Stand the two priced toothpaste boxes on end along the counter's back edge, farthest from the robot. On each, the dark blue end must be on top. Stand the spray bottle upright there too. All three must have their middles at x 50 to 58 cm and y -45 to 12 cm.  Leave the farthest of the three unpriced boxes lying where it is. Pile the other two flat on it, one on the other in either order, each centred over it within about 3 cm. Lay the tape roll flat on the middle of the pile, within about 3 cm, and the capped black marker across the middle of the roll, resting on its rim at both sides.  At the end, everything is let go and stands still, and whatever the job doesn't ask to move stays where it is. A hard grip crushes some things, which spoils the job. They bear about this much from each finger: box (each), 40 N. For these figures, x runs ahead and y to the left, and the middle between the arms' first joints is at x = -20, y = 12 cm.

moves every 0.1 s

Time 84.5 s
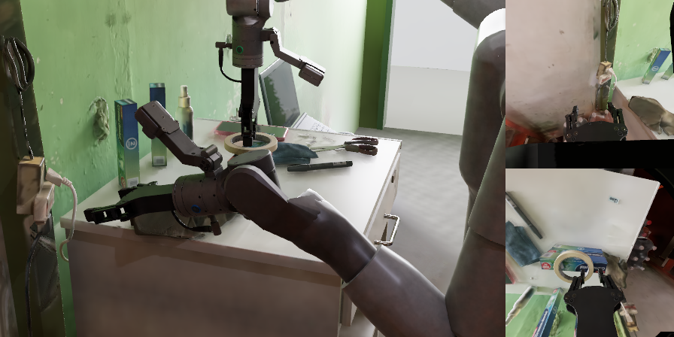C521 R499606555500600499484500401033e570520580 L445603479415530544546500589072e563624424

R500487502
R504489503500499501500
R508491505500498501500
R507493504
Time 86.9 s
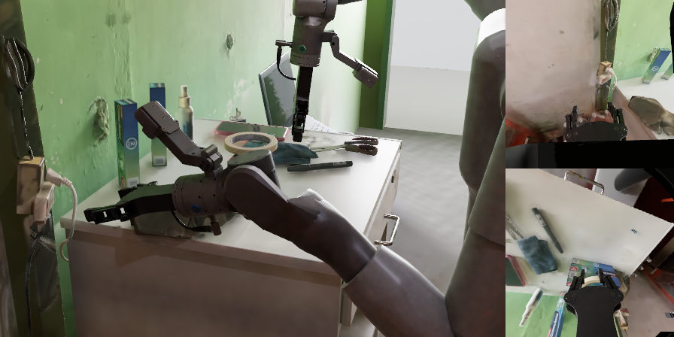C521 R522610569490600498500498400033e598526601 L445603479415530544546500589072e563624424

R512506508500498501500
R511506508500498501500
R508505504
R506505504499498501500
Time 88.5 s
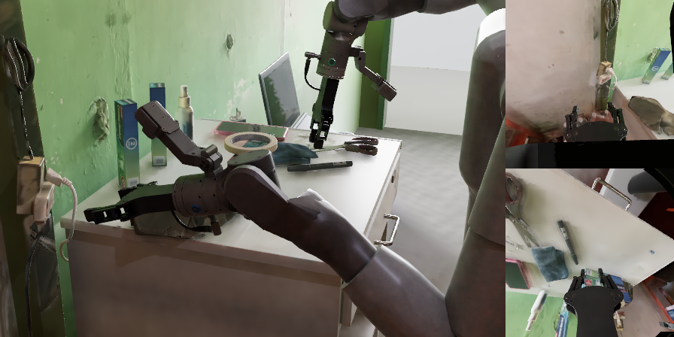C521 R533619585482598497514500401033e619538608 L445603479415530544546500589072e563624424

R505508510
R505507510499498501500e510502500
R504507512499497501500e510502500
R504506511
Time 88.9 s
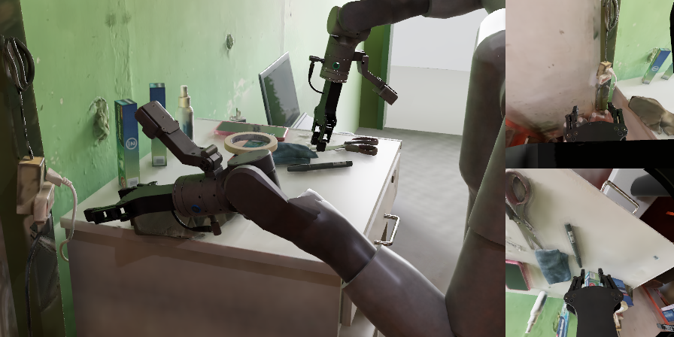C521 R535622589480598496518499402033e623541608 L445603479415530544546500589072e563624424

R504506511500499501500
R503507511500498502500
R503508510499498502500
R503507509
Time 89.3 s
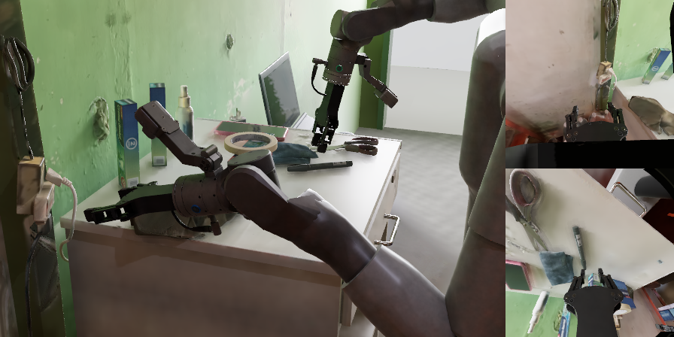C521 R536624593478597495521500402033e626543608 L445603479415530544546500589072e563624424

R503506509499499500500
R502506508
R502506507500499501500
R502505506
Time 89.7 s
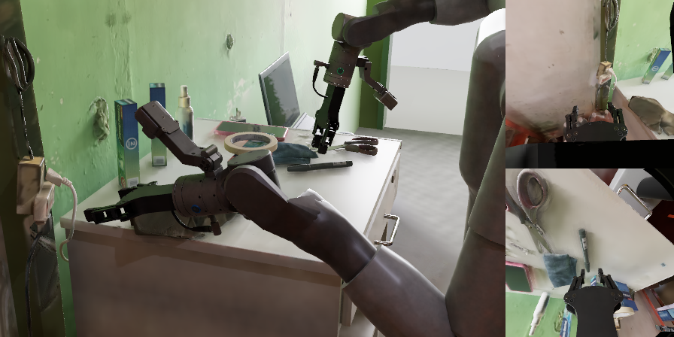C521 R536626596477597494523500403033e628544608 L445603479415530544546500589072e563624424

R503504505
R502503506500499501500
R501503506
R501503504
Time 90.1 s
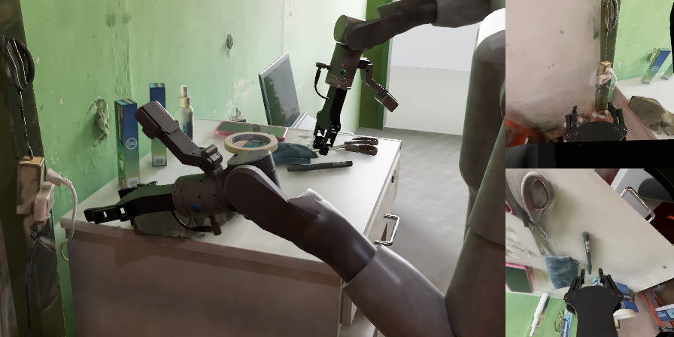C521 R537627598476597494524500403033e629545608 L445603479415530544546500589072e563624424

R501503504
R501503504500499500500
R501503502
R501504501
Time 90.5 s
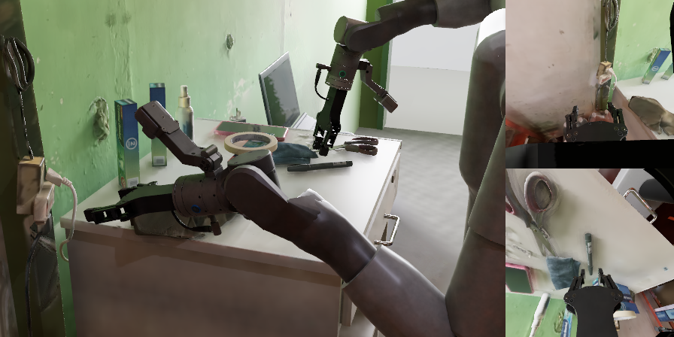C521 R537628599476597494525500403033e629545608 L445603479415530544546500589072e563624424

R501505501
R501506502
R501505502
R501505502
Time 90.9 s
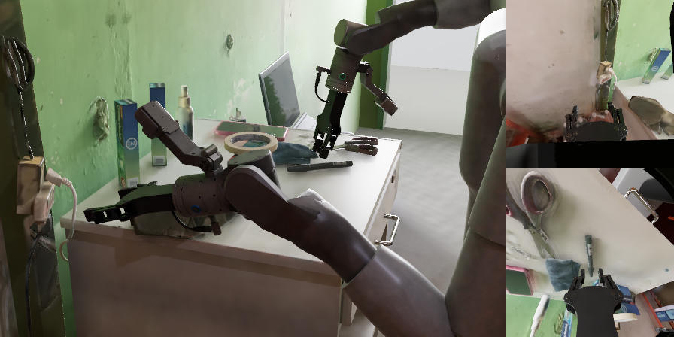C521 R537630599476597494525500403033e629545608 L445603479415530544546500589072e563624424

R501505501
R501506502
R500504501
R500502501
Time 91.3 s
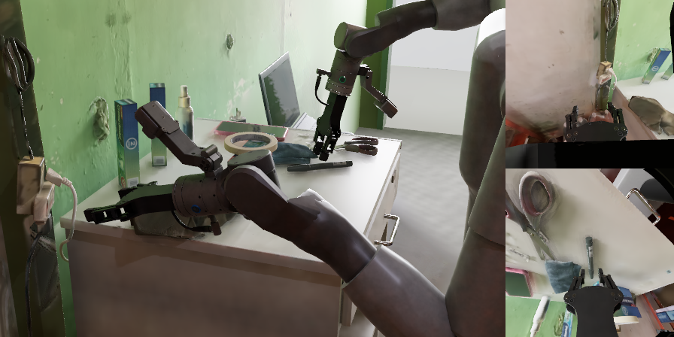C521 R537631600476597494525500403033e629545608 L445603479415530544546500589072e563624424

Re501504500
Re502504500
hold
hold
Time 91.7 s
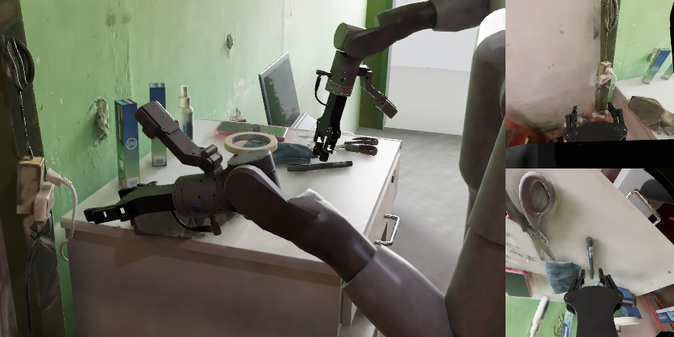C521 R537632600476597494525500403033e629546608 L445603479415530544546500589072e563624424

hold
hold
R500503500
R500506500
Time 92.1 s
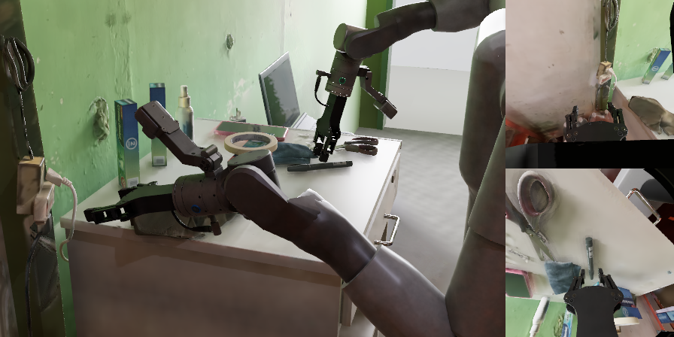C521 R537632600476597494525500403033e629546608 L445603479415530544546500589072e563624424

R500506500500499500500
R500506500
R500506500
R500505500
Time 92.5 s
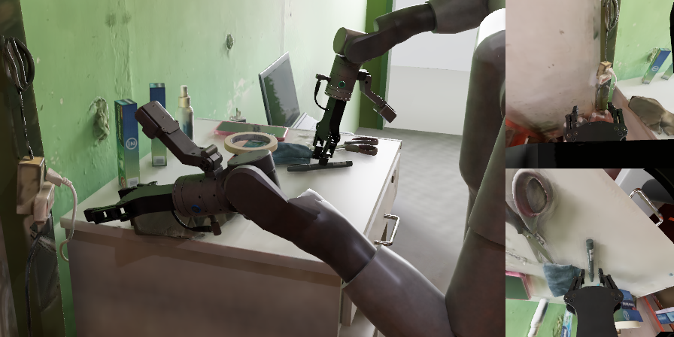C521 R537634600476597493526500403033e628546608 L445603479415530544546500589072e563624424

R499505500
R499505500500499500500
R500505500
R500505500
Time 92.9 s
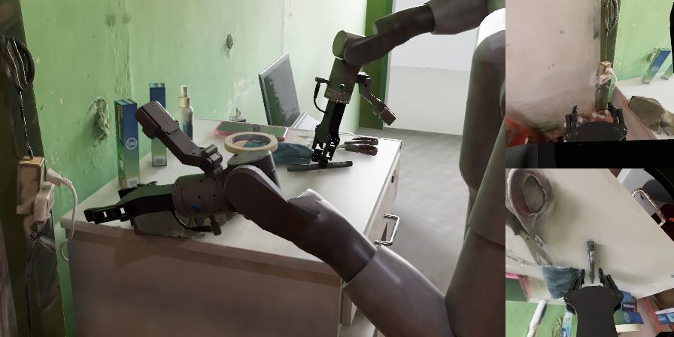C521 R537636600476597493526500404033e628546609 L445603479415530544546500589072e563624424

R500505499
R500505500
R500505500
R500505500500499500500
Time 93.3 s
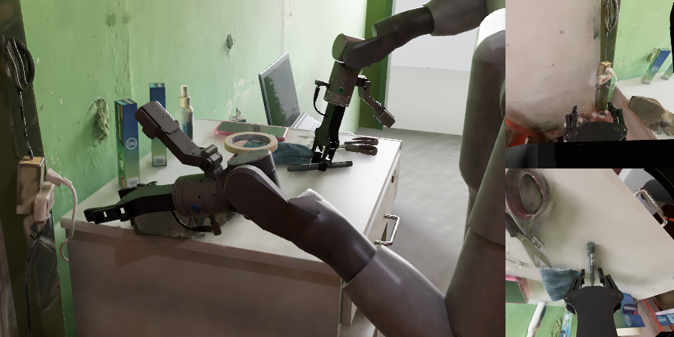C521 R536638600476597493527500404033e627546609 L445603479415530544546500589072e563624424

R500505499
R500503499
hold
hold
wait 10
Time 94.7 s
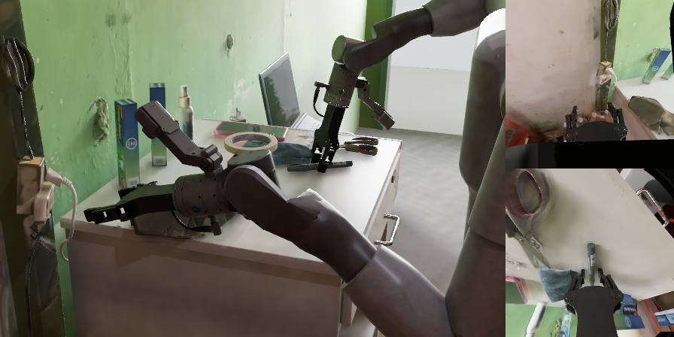C521 R536638600475597493527500404033e627546609 L445603479415530544546500589072e563624424

R500502500500499500467
R500502500500499500467
R501501500500500500479
R500500500500500500487
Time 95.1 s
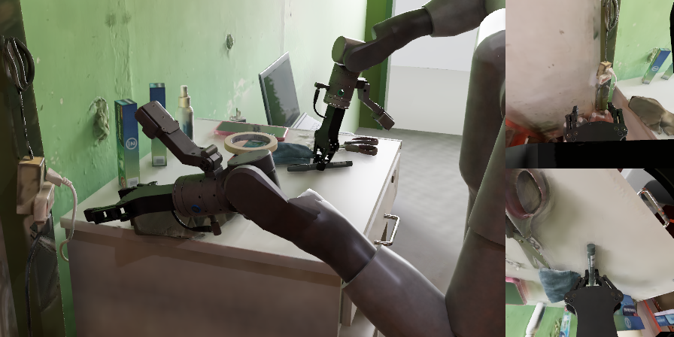C521 R536639600476597493528500404014e627546609 L445603479415530544546500589072e563624424

R500500500500500500487
R500500500500500500487
R500494500
R500488500
R498483500
R498483500
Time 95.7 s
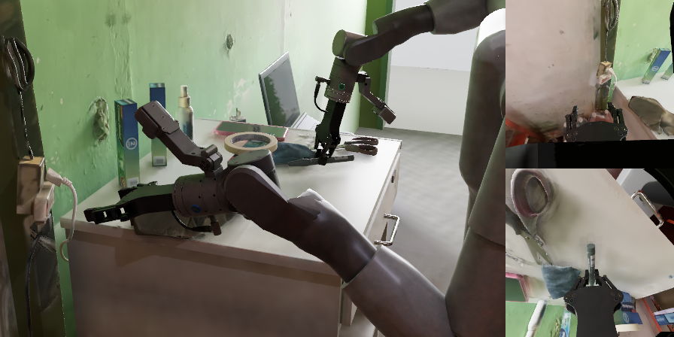C521 R537635600476597493528500404014e628546609 L445603479415530544546500589072e563624424

R498483500
R498483500
R497483500
R497483500
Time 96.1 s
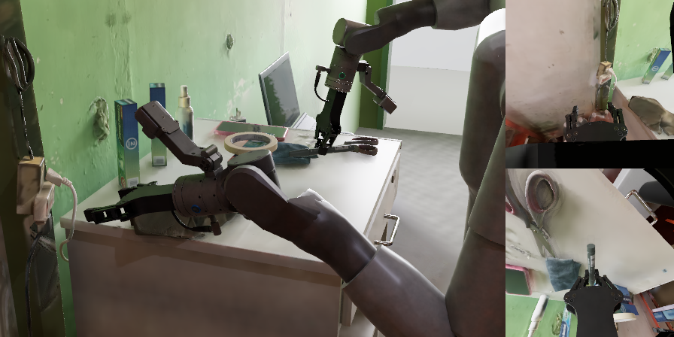C521 R537629600476597493528500404014e629546608 L445603479415530544546500589072e563624424

R498488500
R498488500
R498486499
R496483499
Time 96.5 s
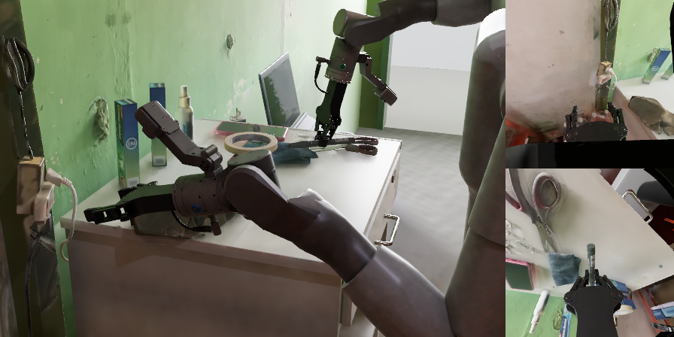C521 R537624600476597493527499404014e630545608 L445603479415530544546500589072e563624424

R496483499
R496483499
R496483499
R497485499
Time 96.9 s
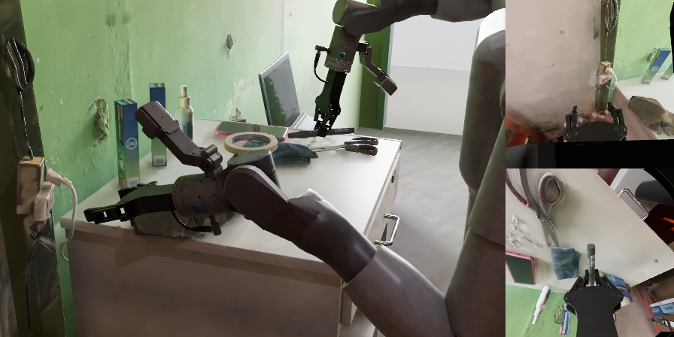C521 R536618599476597493527499404014e629544608 L445603479415530544546500589072e563624424

R495486497
R493486495500501501490
R492485495
R493485497
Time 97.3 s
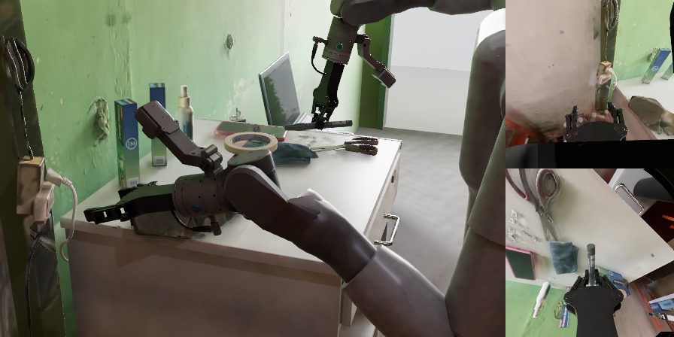C521 R534613597476597492527499404014e628541608 L445603479415530544546500589072e563624424

R493486497
R491488496501501500490
R490490494
R490491494501502500490
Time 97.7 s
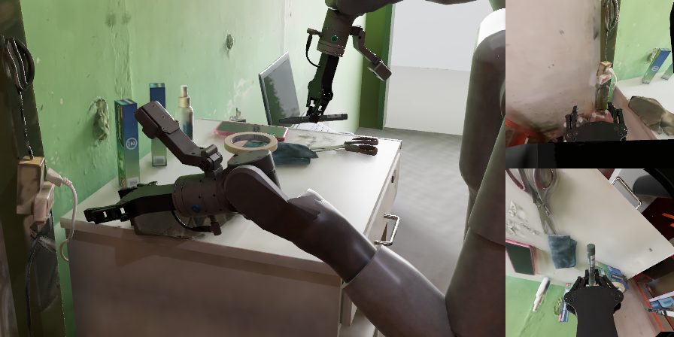C521 R531609594476597493525499403014e624535607 L445603479415530544546500589072e563624424

R490492494
R489491494
R490492494501501501490
R490494493
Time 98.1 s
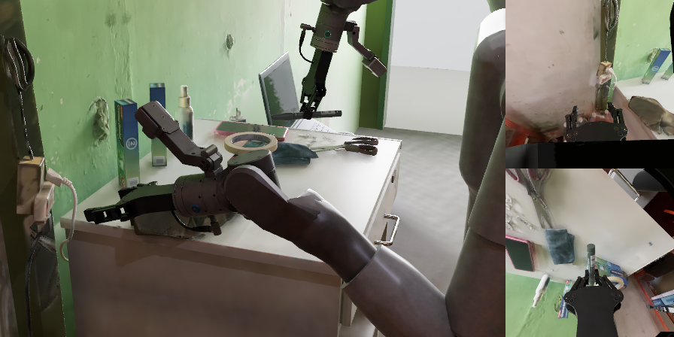C521 R527606591476597494523499403014e620532606 L445603479415530544546500589072e563624424

R490496491500501500490
R488497491
R488497492501501501490
R488496492501502501490
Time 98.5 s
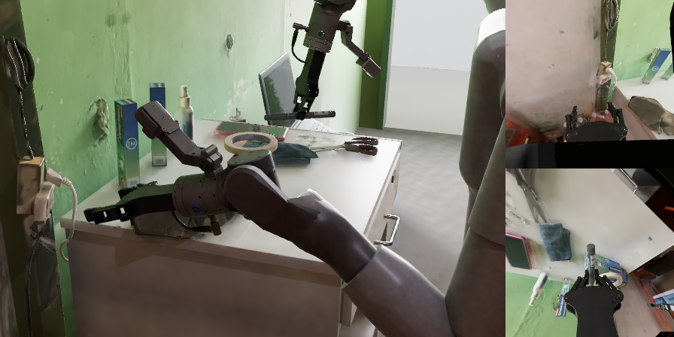C521 R523605587475597494521499402014e615529605 L445603479415530544546500589072e563624424

R488496491
R488497491500501500490
R489497492
R488497492501501500490
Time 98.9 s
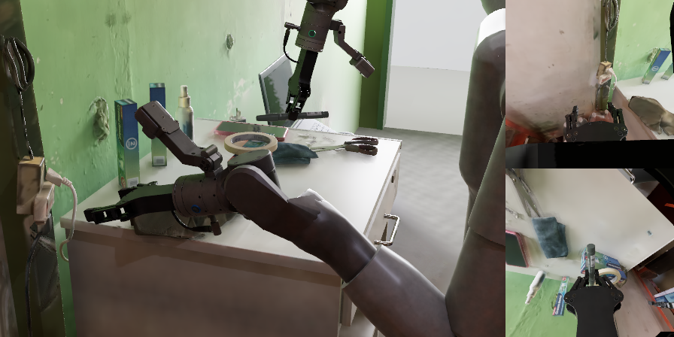C521 R519604583476597494520499402014e610525604 L445603479415530544546500589072e563624424

R487498491501502501490
R488500491
R489501492500501500490
R489500492
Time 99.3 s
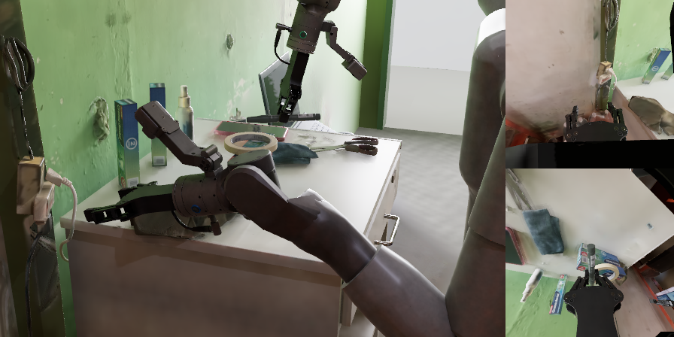C521 R514604579475597495518499402014e605522601 L445603479415530544546500589072e563624424

R489499492501502500490
R488499491
R488500491
R492500495500501500490
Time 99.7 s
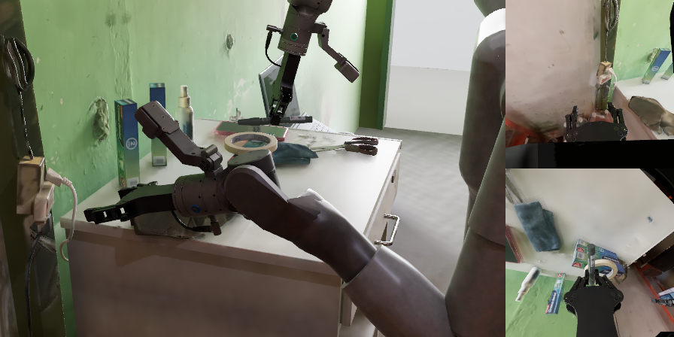C521 R510604576475597496516500401014e599520599 L445603479415530544546500589072e563624424

R492499494
R489499493500502501490
R489500491
R490500492e488501496
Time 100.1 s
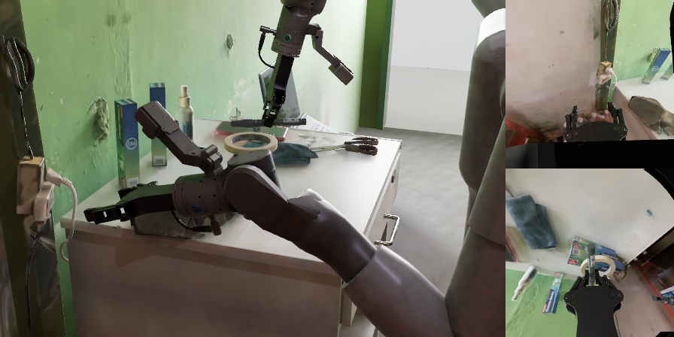C521 R506604573475597496514500401014e595518597 L445603479415530544546500589072e563624424

R490500493501501500490e489502497
R491499492
R491499493500501500490
R492499494
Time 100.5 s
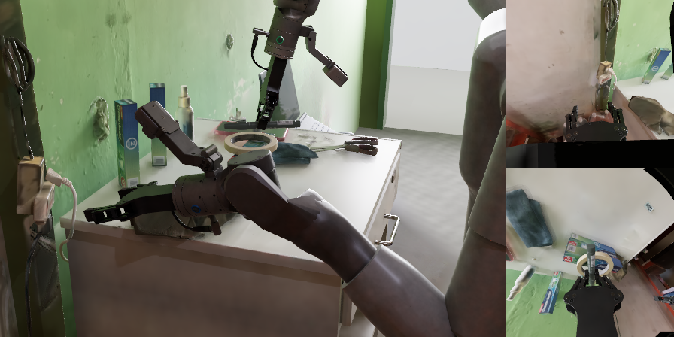C521 R503605570476597497513500401014e592518595 L445603479415530544546500589072e563624424

R493499495
R493499495500501501490
R493499496
R495499497
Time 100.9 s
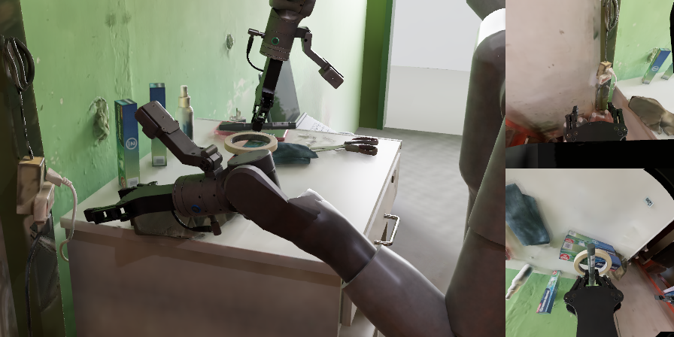C521 R501605568475597497512500401014e589518594 L445603479415530544546500589072e563624424

R496499498
R496500498
R497502498
R497503498
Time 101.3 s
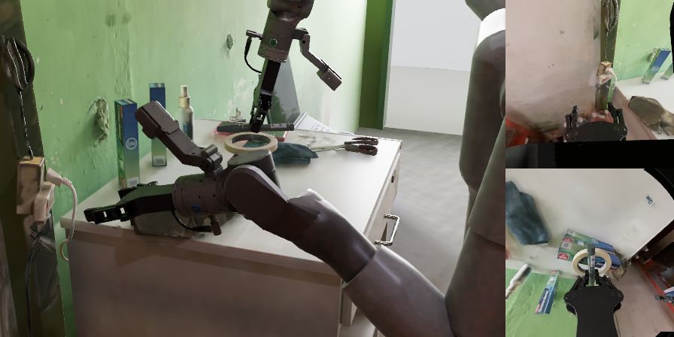C521 R500606567475597497512500401014e588518593 L445603479415530544546500589072e563624424

R497503498
R497502498500501500490
R497502499
R498501500e498506503
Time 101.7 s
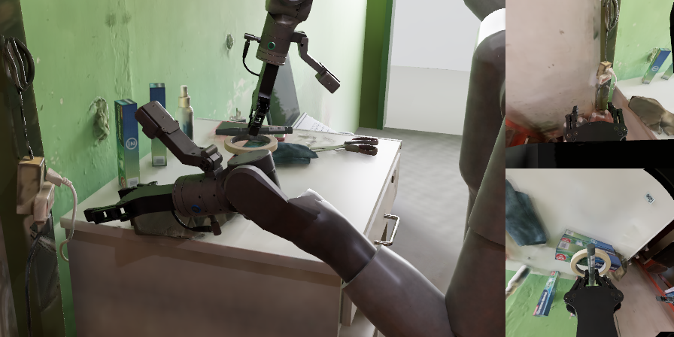C521 R500607566475597497511500401014e587518593 L445603479415530544546500589072e563624424

R499502501e499507504
R499503499
R499504500
R499503501
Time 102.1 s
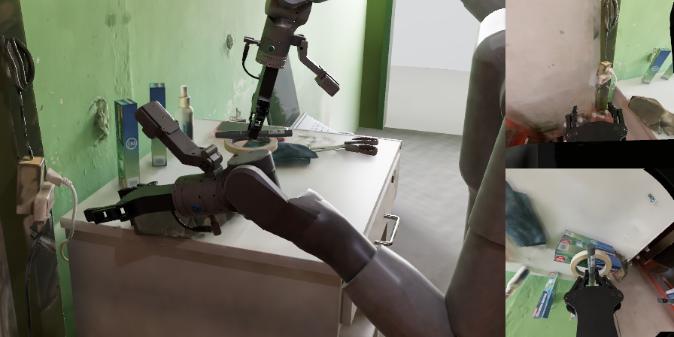C521 R499608566475597497511500401014e587520593 L445603479415530544546500589072e563624424

R499503500
hold
hold
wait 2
R500499500500500500527
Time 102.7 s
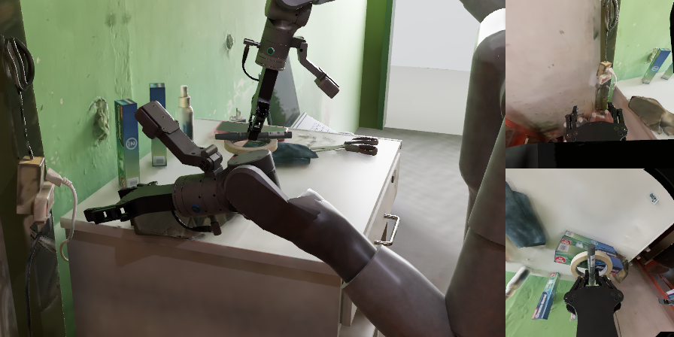C521 R499609567475597497511500401016e586521594 L445603479415530544546500589072e563624424

R500499500500500500527
R500499500500500500522
R500499500500500500505
hold
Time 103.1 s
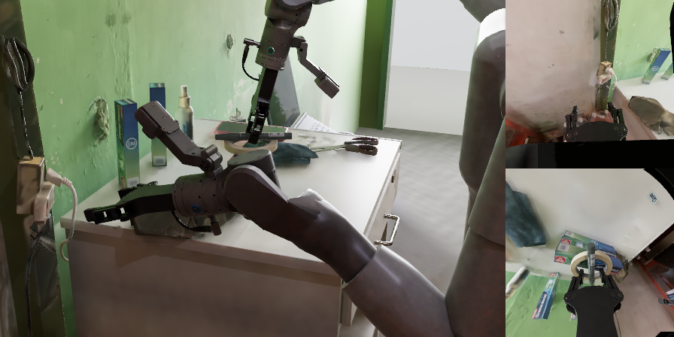C521 R499609567475597497511500401040e587520593 L445603479415530544546500589072e563624424

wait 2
R500494500
R501488500
R500485501
R500484502
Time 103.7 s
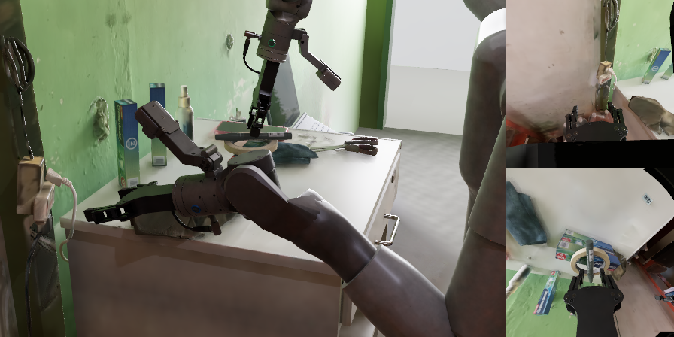C521 R500605566476597497511499401040e588519593 L445603479415530544546500589072e563624424

R500484502
R500484502
R500490502
R502490503
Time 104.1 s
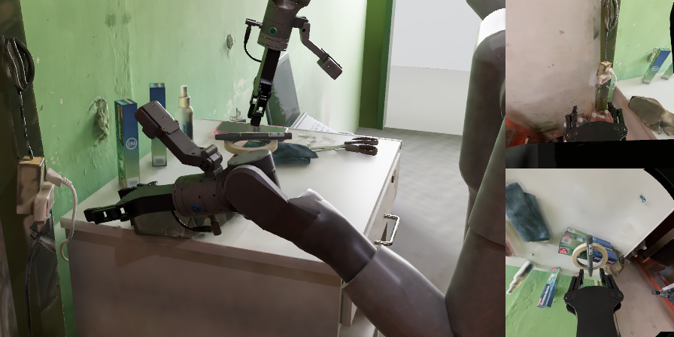C521 R500599566475597497511500401040e589517593 L445603479415530544546500589072e563624424

R505488503
R505487503
R506487503
R504491503
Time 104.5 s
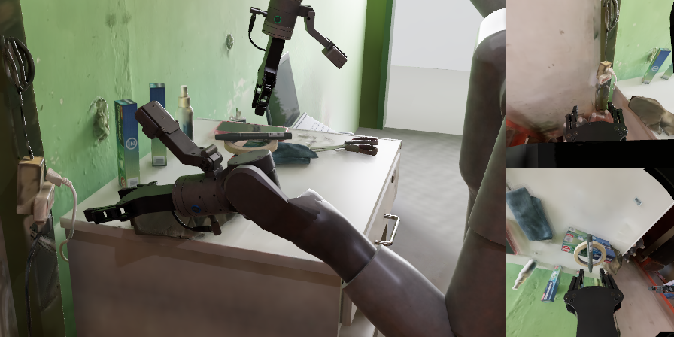C521 R502594567475597497511499401040e592515593 L445603479415530544546500589072e563624424

R502497503
R501501502
R501501502
R500501502
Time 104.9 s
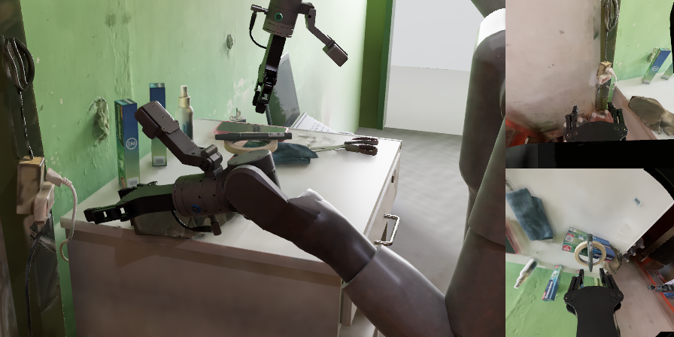C521 R503594567475597497511500401040e592515593 L445603479415530544546500589072e563624424

R500501502
hold
hold
hold
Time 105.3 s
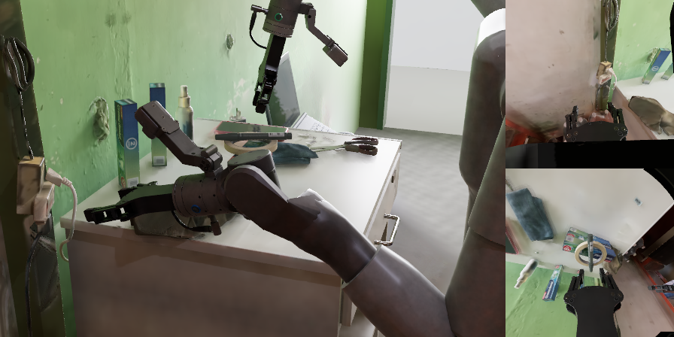C521 R503594567475597497511500401040e592515593 L445603479415530544546500589072e563624424

hold
hold
hold
hold
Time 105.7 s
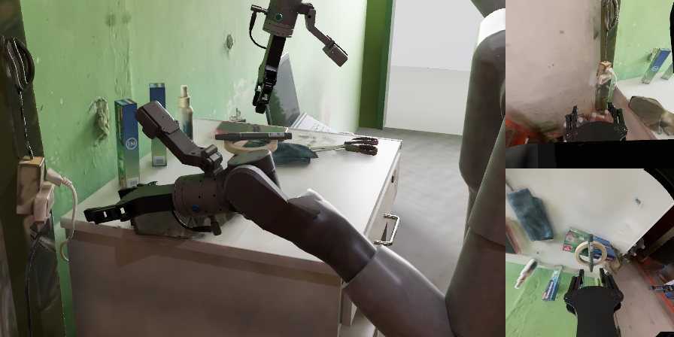C521 R503594567475597497511500401040e592515593 L445603479415530544546500589072e563624424

done
